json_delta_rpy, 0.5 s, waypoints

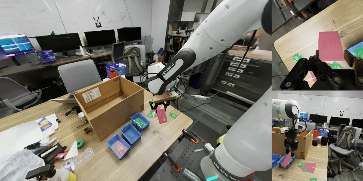R 393 -24 189, -23 -2 -97, 50 85 -14, 57. Camera 99 395 738, 65 -47 -59, -62 -79 -5

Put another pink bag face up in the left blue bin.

{"arm": {"position": {"x": 9.7, "y": 126.2, "z": 15.7}, "rotation": {"roll": -30.9, "pitch": -26.7, "yaw": 28.7}, "grip": 0.21}}
